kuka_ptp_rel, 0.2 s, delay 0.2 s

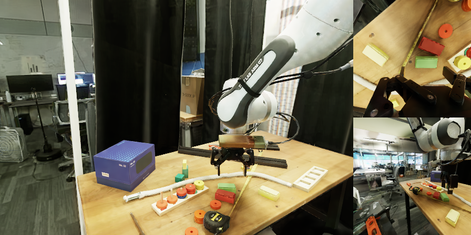R joints 4 4 -17 -138 3 142 34, 482 -107 66, -1 0 -100, 75 66 -1, 83. Camera 129 478 448, 72 -66 -24, -68 -73 -3

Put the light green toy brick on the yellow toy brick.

PTP_REL {A1 0.03, A2 0.00, A3 0.01, A4 -0.04, A5 0.11, A6 0.07, A7 -0.01}
